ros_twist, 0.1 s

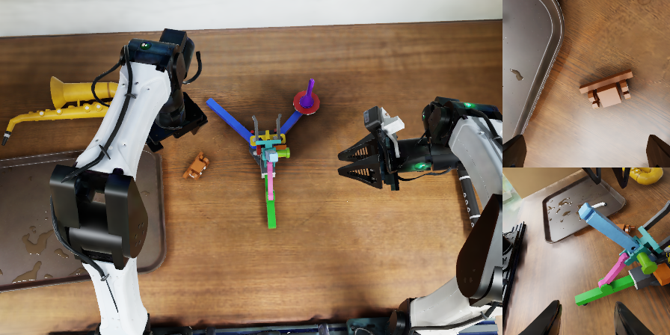R 295 -145 197, 6 94 -34, 91 -19 -37, 34. L 385 171 135, -6 5 -100, 55 -83 -8, 75. Camera 27 35 890, 36 -1 -93, -4 -100 0

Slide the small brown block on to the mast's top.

right_twist: {linear: {x: 0.000, y: 0.000, z: 0.000}, angular: {x: 0.00, y: 0.00, z: 0.00}}
right_gripper: {position: 0.034}
left_twist: {linear: {x: -0.002, y: -0.025, z: -0.055}, angular: {x: -0.05, y: -0.07, z: 0.66}}
left_gripper: {position: 0.075}
